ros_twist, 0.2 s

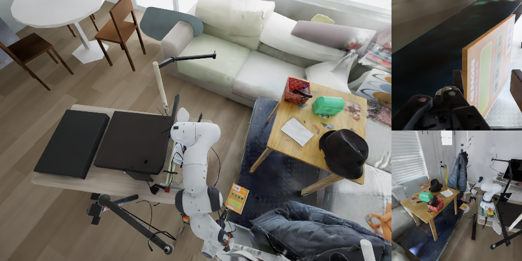R 264 -280 38, 32 81 -49, 16 46 87, 44. Camera 68 -441 1499, -7 47 -88, 99 15 0

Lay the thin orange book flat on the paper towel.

twist: {linear: {x: -0.003, y: -0.003, z: -0.010}, angular: {x: 0.09, y: 0.03, z: -0.03}}
gripper: {position: 0.044}
